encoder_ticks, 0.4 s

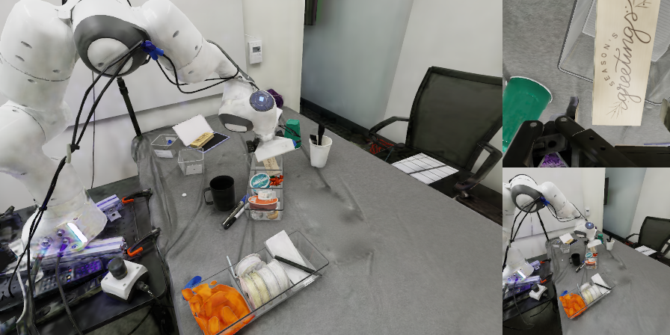R joints -33 42 35 -112 33 161 -118, 672 64 90, 30 49 -82, -95 26 -19, 77. Camera 247 -725 626, 34 75 -57, 89 -45 -6
1674,2527,2446,768,2422,3879,708,77

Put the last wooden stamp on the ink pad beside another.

1701,2548,2426,783,2408,3897,717,78
